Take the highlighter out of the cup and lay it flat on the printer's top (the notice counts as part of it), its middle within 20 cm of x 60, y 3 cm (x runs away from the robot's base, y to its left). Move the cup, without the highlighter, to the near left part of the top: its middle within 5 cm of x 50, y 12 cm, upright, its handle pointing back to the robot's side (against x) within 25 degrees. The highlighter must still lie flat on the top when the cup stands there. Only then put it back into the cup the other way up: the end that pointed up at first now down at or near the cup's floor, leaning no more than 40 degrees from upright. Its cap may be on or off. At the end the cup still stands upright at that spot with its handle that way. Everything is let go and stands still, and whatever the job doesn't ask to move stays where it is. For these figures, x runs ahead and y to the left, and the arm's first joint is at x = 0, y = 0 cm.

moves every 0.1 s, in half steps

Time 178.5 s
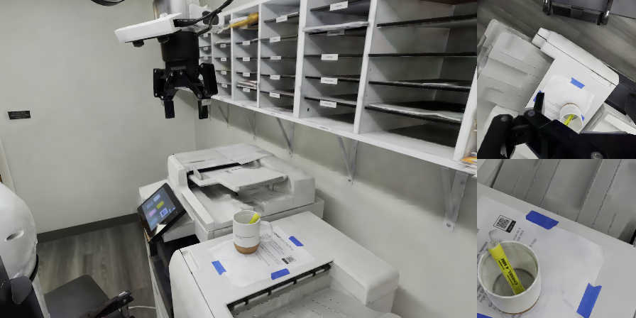C519 R473529396503599490416508553088e398464307

R512522516504508497460
R524546531508518497460
R525546533508518497460
R529558538508522497461
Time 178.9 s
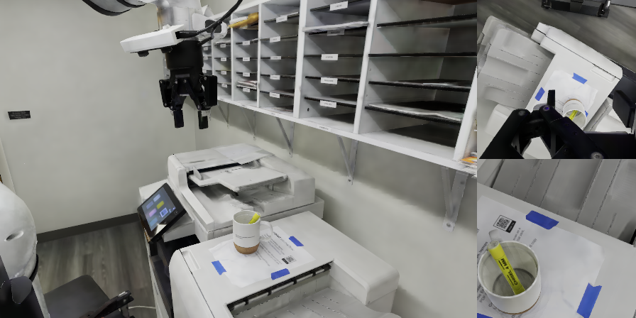C519 R475533398504600492418508556066e399464308

R535564546510526497470
R540570553512530496479
R528554543508524499488
R528556545508526497500
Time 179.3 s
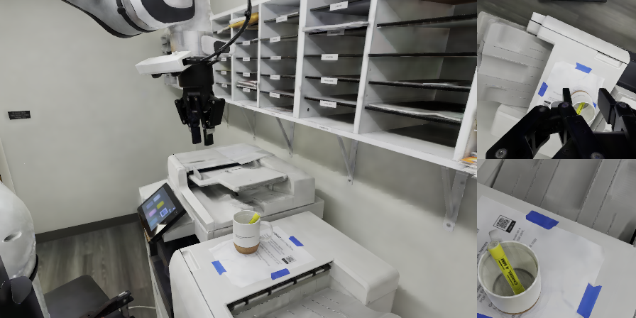C519 R480542404506600495425508565036e402462313

R531558550509528495500
R536566556511530494500
R528552541510524497500
R530556542510524497500
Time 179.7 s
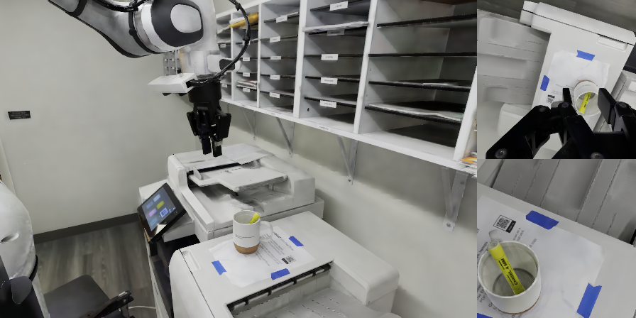C519 R485551411508600498434507575036e406461319

R533558548509528495500
R538568553511530494500
R528554543507524495500
R532558542507524495500
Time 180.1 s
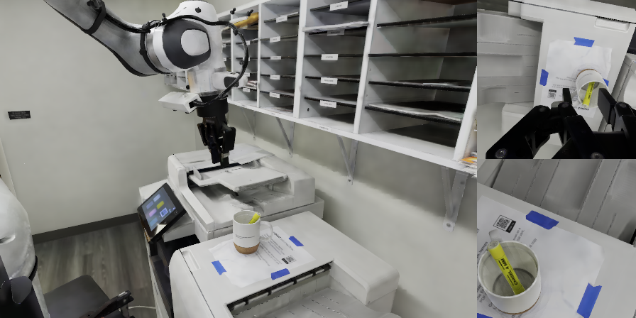C519 R489560417511599502443505582036e411460325

R536560545507526493500
R543568551509530491500
R535554538505522491500
R536558540505522491500
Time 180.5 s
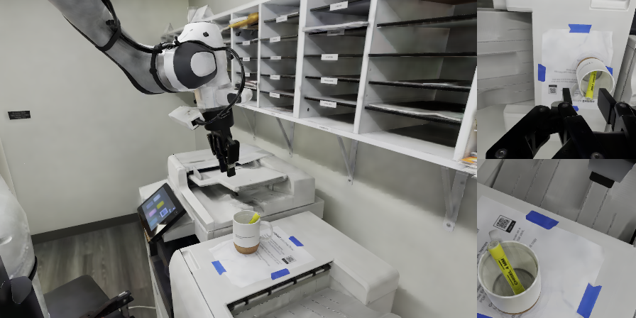C519 R493568423514599504453503588036e416460332

R540560543505526489500
R545566550507528489500
R538550541505522491500
R541554547505522491500
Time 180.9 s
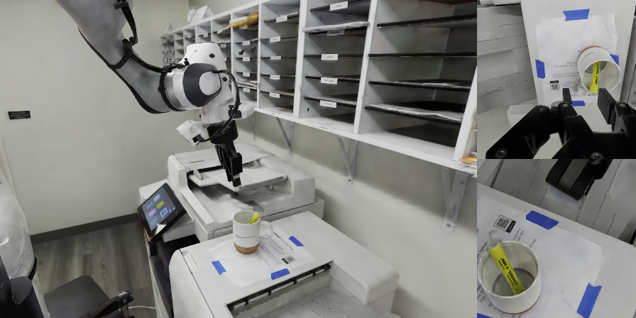C519 R497577428519598504464503593036e422461338

R545556552505526491500
R551564560505528489500
R539552549505522491500
R542556553505522491500
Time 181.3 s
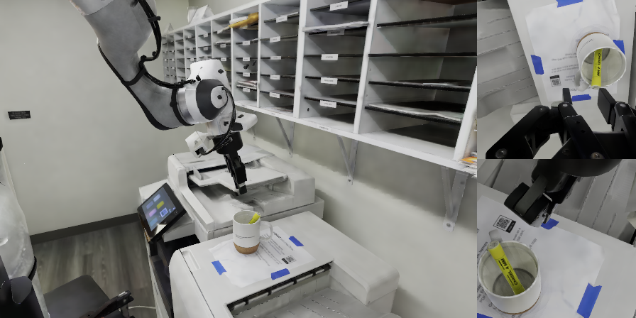C519 R502585433524597504475503597036e430464346

R544560555505524491500
R546562558507526489500
R539552551505522491500
R535550550505518493500
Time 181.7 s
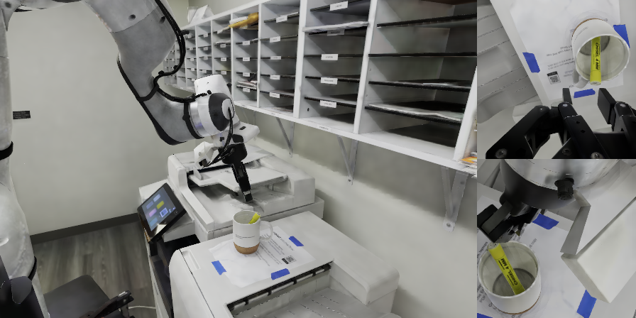C519 R506594438528596502486502599036e437467353

R535542546503516494500
R532536542503516494500
R529530538503514494500
R527526533503512494500
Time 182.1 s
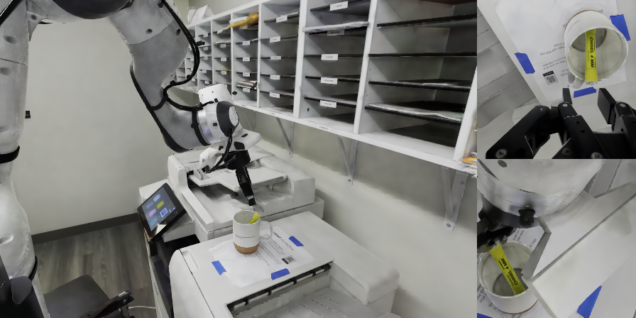C519 R509599442530595501493501600036e441471358

R524522529503510494500
R522518525503508494500
R520516526503508494500
R517516524503508494500
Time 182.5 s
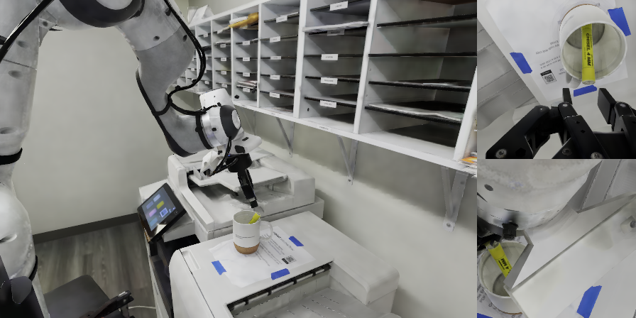C519 R511601444532595500496501600036e443473361

R517516524503508494500
R515512520501506496500
R515508518
R512504515
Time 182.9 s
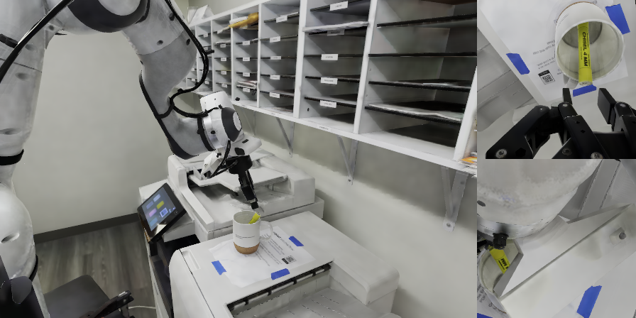C519 R512603446533594500498501600036e444474362

R512502513
R510502511
R509502509
R507502507
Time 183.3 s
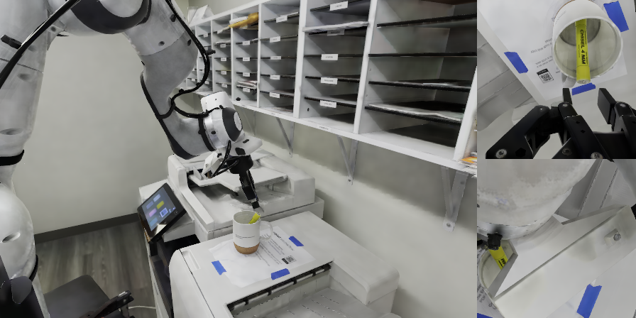C519 R513603447534594500499501600036e444475363

R505502505
R503500504
R502500500
hold
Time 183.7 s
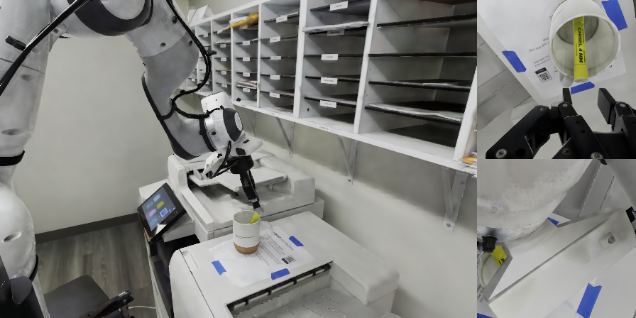C519 R513603447534594500499500600036e444475364

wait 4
R500518500
R502532500500498500500
R502536502
R503538506
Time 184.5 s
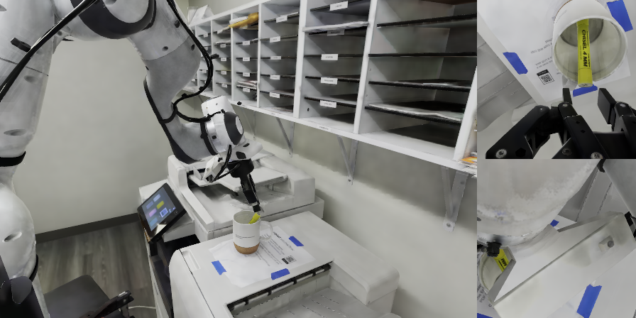C519 R513607447534594499499502600036e445476365

R503534508
R503530510
R505526509
R505524509
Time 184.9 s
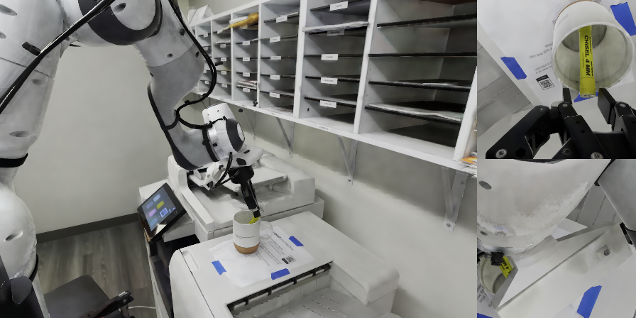C519 R514611447534594499499502600036e447478367

R505522509
R503522510504498499500
R503518510
R503512510
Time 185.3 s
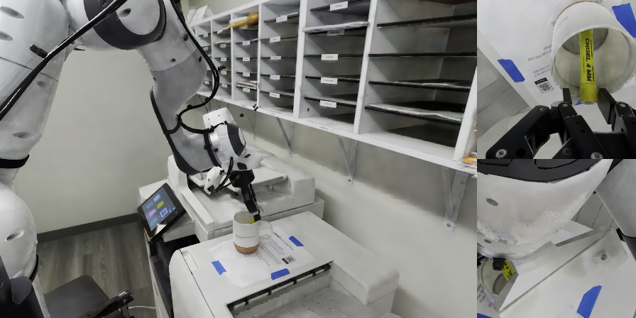C519 R514614447534594499498501600036e448480368

R503506508
R503502508
R501502508
R501502508
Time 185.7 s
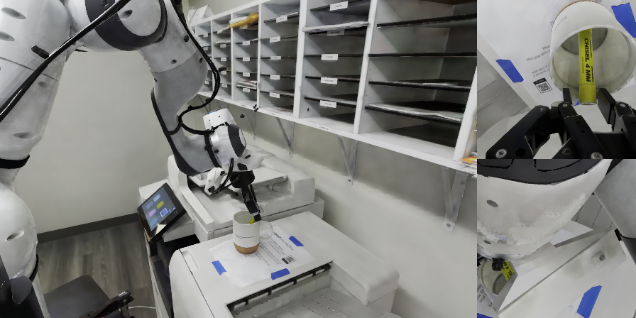C519 R514614447534594500498501600036e448480369

R501502506
R501502504502498500464
R500500502500500500464
R500500500500500500467
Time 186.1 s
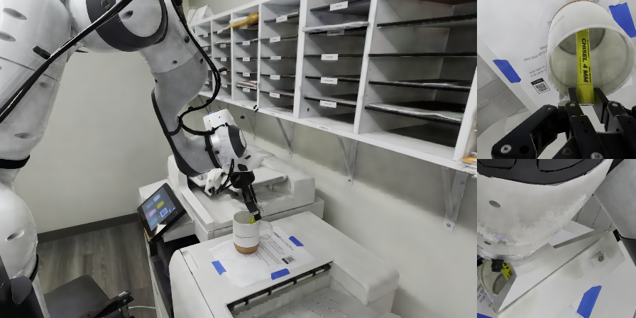C519 R514615448534594501498500600021e448480369

R500500500500500500477
R500500498500500500482
R500498498500500500482
R500498498500500500482
hold
R504472499
R508444499
R512406498
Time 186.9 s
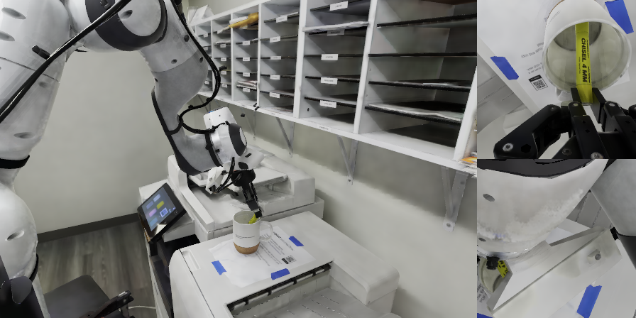C519 R516612449535594502498499600018e447480368

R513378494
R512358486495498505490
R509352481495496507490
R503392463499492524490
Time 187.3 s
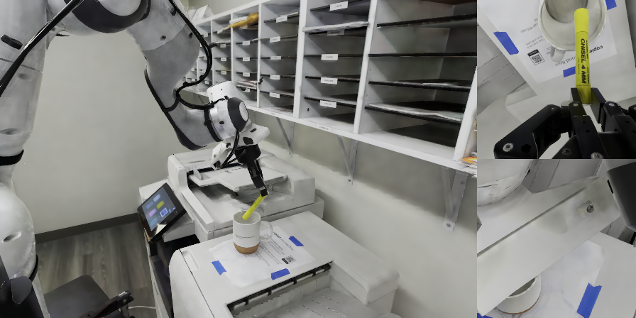C519 R520593450535593503499497600013e444474362

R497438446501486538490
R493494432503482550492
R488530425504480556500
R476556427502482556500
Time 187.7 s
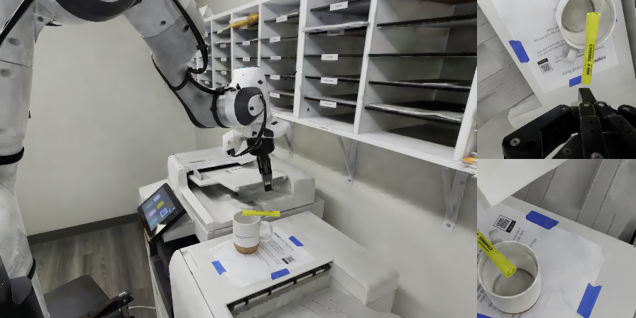C519 R521590442514599507495494600000e445472356

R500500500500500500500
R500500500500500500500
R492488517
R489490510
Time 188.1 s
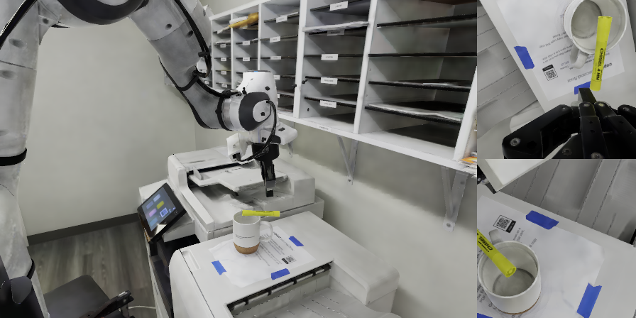C519 R522592440511599507494494600000e447472356

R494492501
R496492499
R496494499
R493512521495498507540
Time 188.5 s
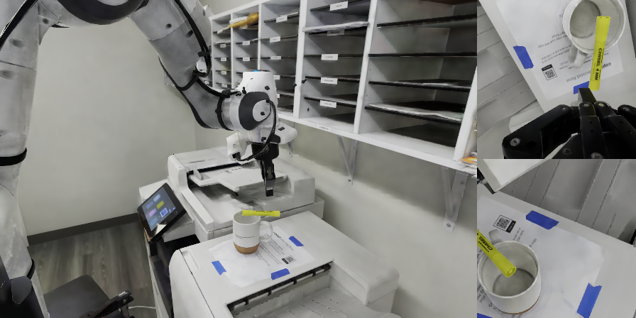C519 R522592440511599507494494600001e447473356

R490530544492496513540
R490532542492496515540
R493554549490496517540
R495566549488496518532
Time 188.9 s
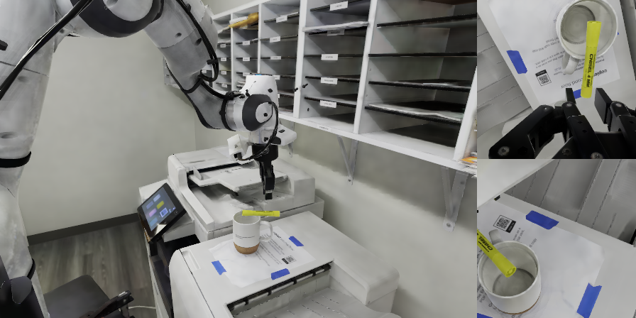C519 R521596445507600504493496600033e450476360

R494564545490496517523
R495564535492496513514
R497560523495498511506
R496552513495498507500
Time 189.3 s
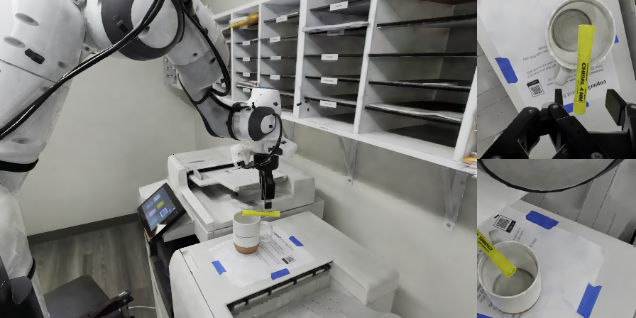C519 R521606450502600501492499600052e456483366

R497534506497498506500
R499528506
R499524506
R499524506
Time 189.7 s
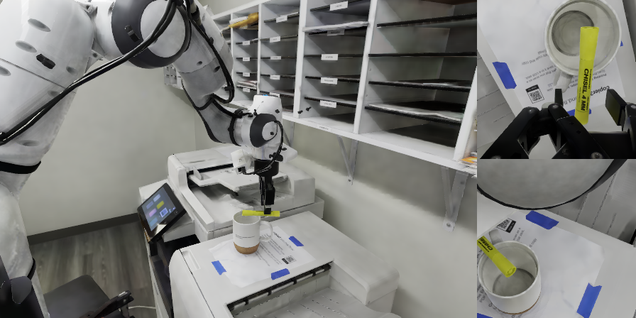C519 R520610450500600500492500600052e457485367

R501524506
R501524506
R503524506
R503524506
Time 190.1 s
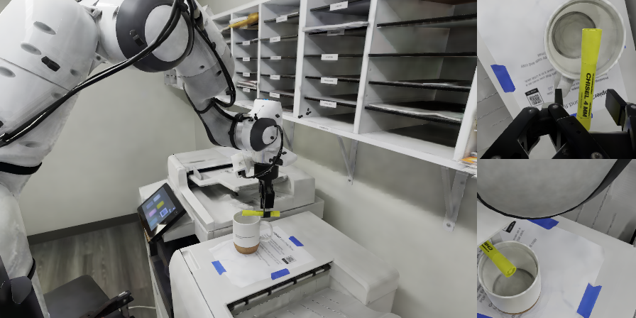C519 R520613450500600500492500600052e458486368

R503518506
R503512506
R503508506
R503506506
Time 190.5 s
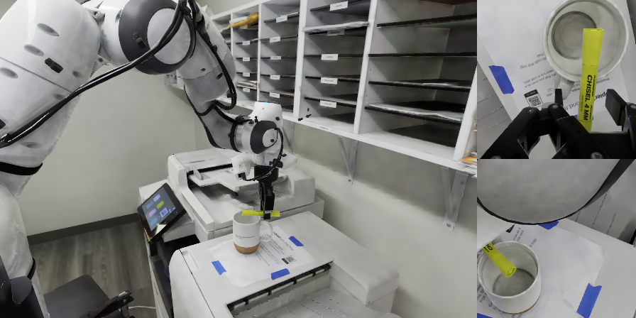C519 R520614450499600500492500600052e459487368

R503504506500498498460
R503504504500498498460
R500502502500500500460
R500500500500500500460
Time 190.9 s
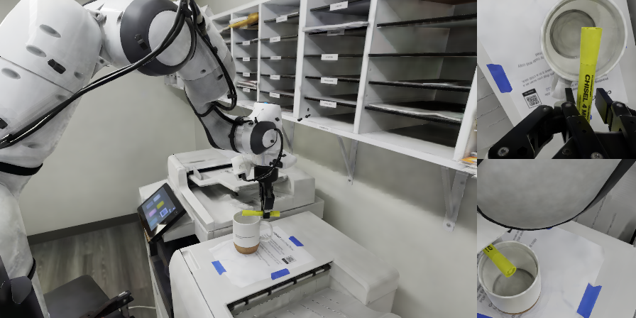C519 R520615451500600500491500600026e459488369

R500500498500500500470
R500498498500500500479
R500498498500500500483
R500498500500500500483
R500480500500500500483
R500462500
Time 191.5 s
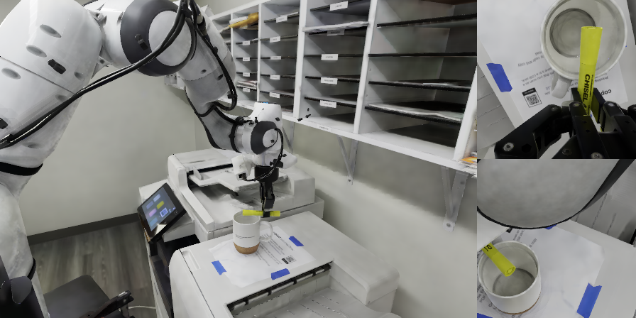C519 R521614451500600500491500600017e459488369

R503436492500498500490
R505414481498496502490
R518436455498488502490
R533468435498482502490
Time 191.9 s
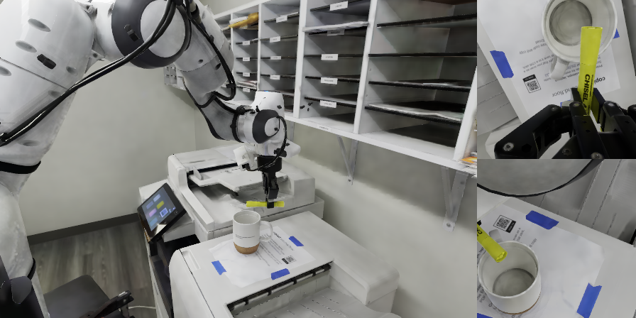C519 R525606451503600502488499599017e458485367

R533496429499482504490
R532526425497480505490
R533540431499480504490
R529542448500480502490
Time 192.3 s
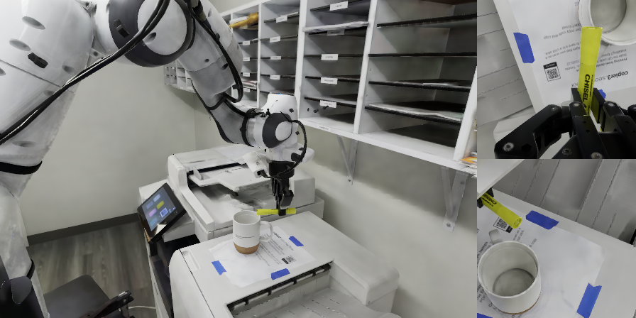C519 R532609441502600500480501598017e460485364

R535554459502480500490
R540564464502478498490
R535560473502480498490
R534570483502482498490
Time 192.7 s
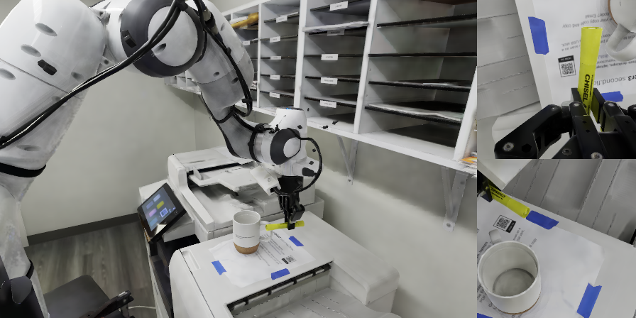C519 R537616436503600500472501596017e464488364

R536576495503482495490
R533570502503484495490
R528570510503484495490
R524562513503486494490
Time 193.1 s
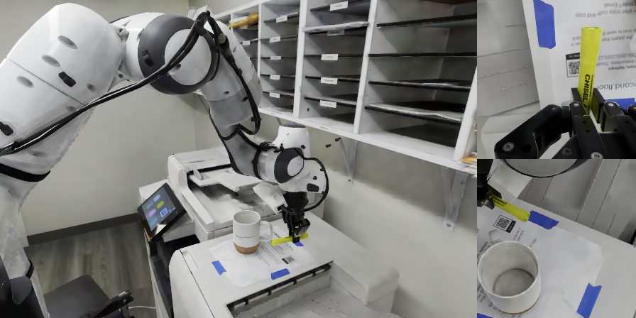C519 R541628435506600502465501594017e469495366

R520554515505488493490
R518546514503490495490
R514538512503490495490
R511524509502492498490
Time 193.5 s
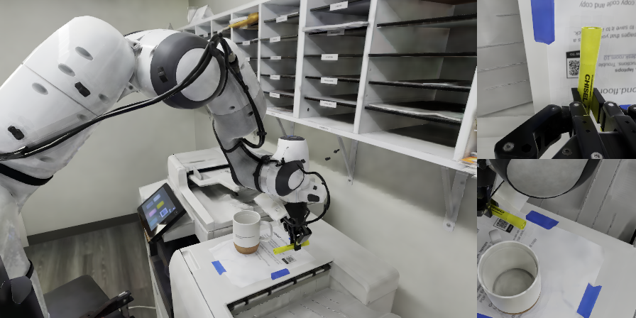C519 R543636436508600504461500592017e471500368

R509518509502494498490
R509516509502494498490
R509516509501494496490
R509518507501494496490
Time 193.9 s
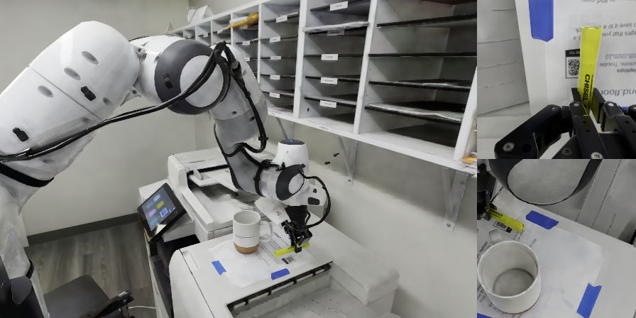C519 R544638437509599504460500592017e472502368

R507520507501494496490
R507518505
R507512505
R506506503
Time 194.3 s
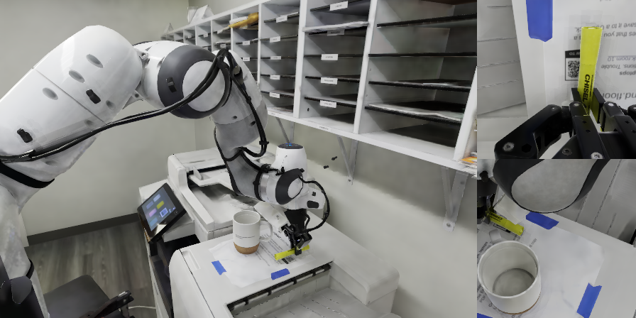C519 R544641438510599505459500591017e473504369

R506500503
R504500501
R504500501
hold
hold
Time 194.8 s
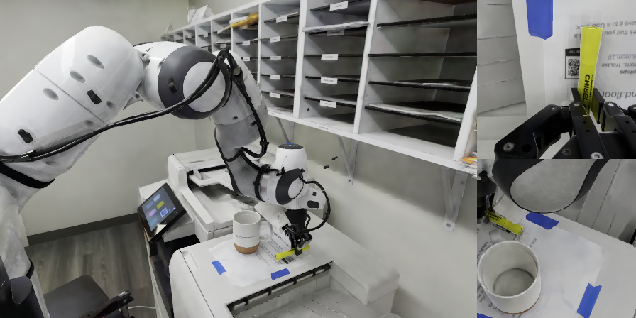C519 R544641438511599505458500591017e473504369

hold
hold
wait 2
R500506500
R500510500
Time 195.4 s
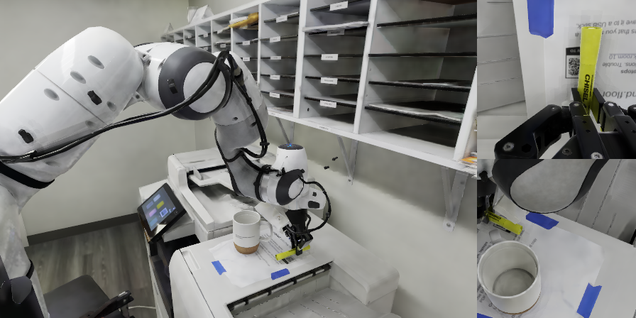C519 R545641438511599505457500590017e473504370

R500512500
R500508500
R500504500
hold
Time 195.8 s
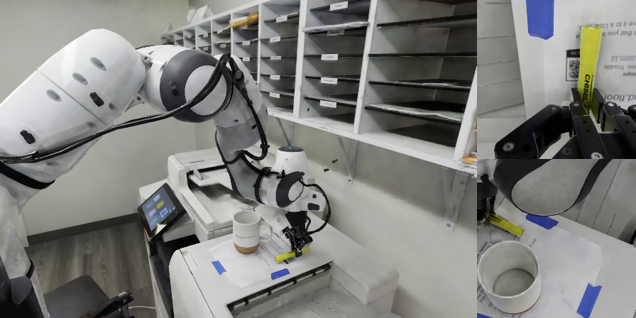C519 R544642438511599505457500590017e473505370

hold
R500498500500500500527
R500498500500500500527
R500498500500500500527
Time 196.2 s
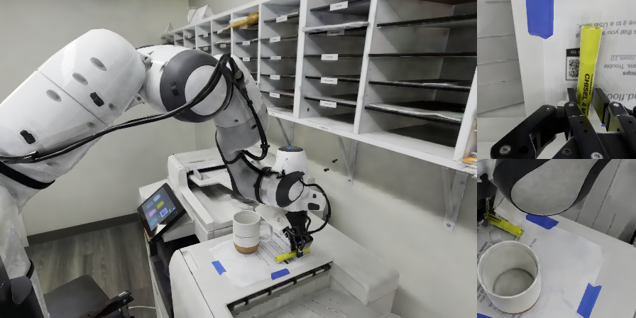C519 R545642438511599505457500590025e473505370

R500498500500500500518
R500500500500500500510
R498500498
hold
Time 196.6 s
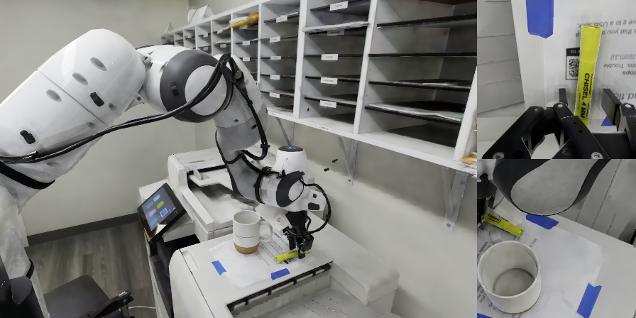C519 R545642438511599505457500590044e473504370

hold
R498466498500498502500
R495432497500496502500
R488388489499482506500
R477356479497470510500
R457346469496460517500
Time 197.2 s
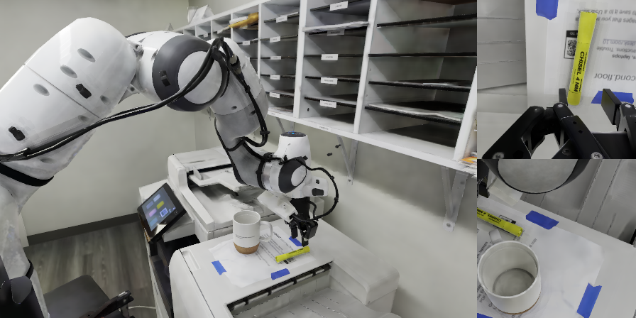C519 R547629440511599507448500585044e471499366

R443350463496454519500
R425374470495450519500
R412394478495448519500
R398420492492448517500
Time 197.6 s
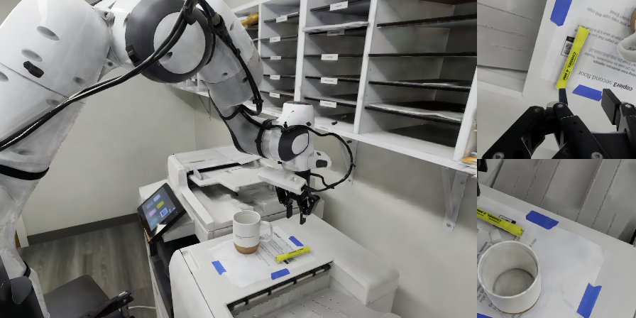C519 R541611438504600506428499569044e467488359

R389438501492450515500
R403456499493462511500
R401470501495468509500
R399480502495470507500
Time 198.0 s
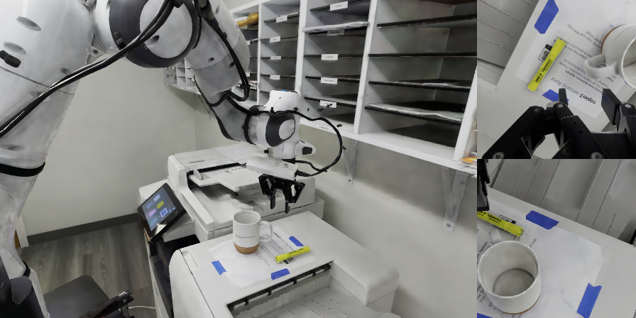C519 R529605442500600504415498553044e462483358

R392486505495468507500
R411486500495476505500
R411490502494478503500
R412494504496476501500
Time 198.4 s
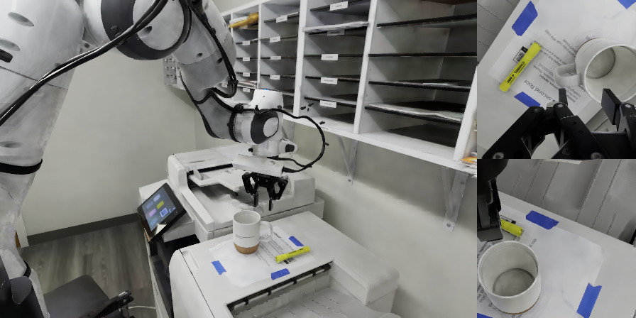C519 R518605445498600503409497542044e459481358

R406498507496474499500
R422498505496480499500
R432498503497482496500
R442498502499484496500
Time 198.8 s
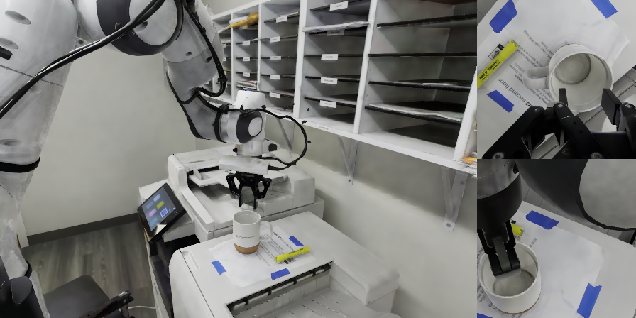C519 R506607449498600501405497531044e456479360

R449498499499486496500
R455498498499488496500
R461496495500490498500
R467494494500492498500
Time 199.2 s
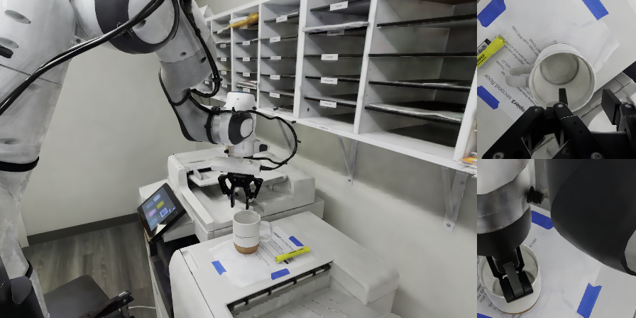C519 R500608451498600501403498525044e454479361

R471494494500492498500
R473494494499492496500
R473494494499492496500
R471494494500494498500
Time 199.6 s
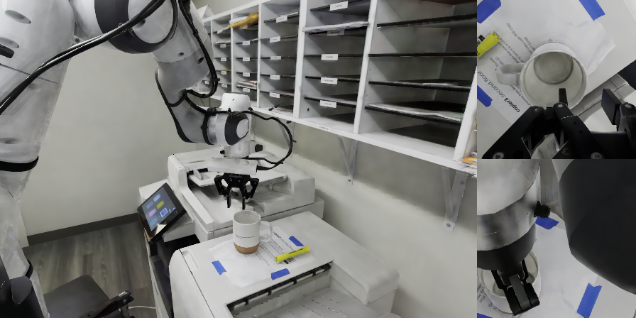C519 R497608452499600500402499522044e453479361

R477492493
R483492490
R488490489
R490490487
R490490489
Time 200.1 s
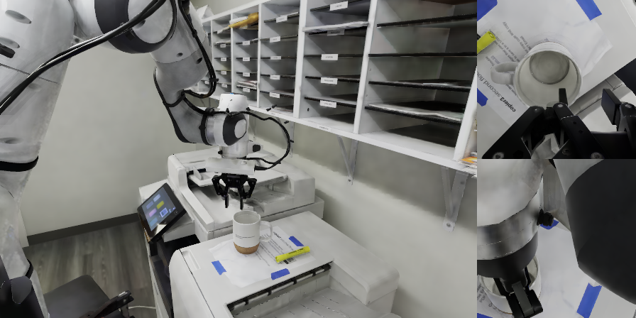C519 R496609452499600500402499521044e453479361

R490490489
R490490489
R493492491
R495496495
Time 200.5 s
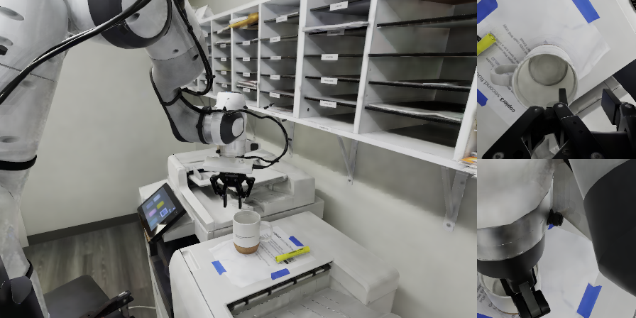C519 R494607451500600500402500520044e452477361

hold
hold
hold
hold
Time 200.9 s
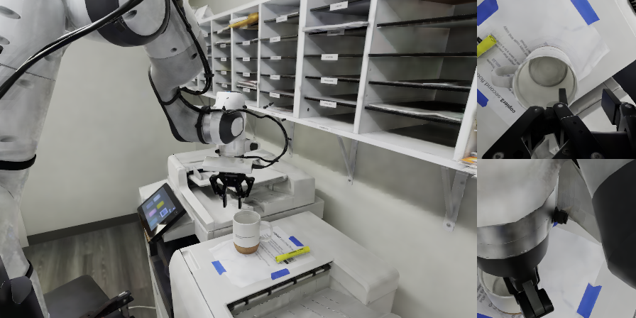C519 R494607450500600500402500520044e451477360

hold
R501502504
R501502504
R501502504
R501502504
R501502504
R501502504
R501502504
R501502504
R501502504
R501502504
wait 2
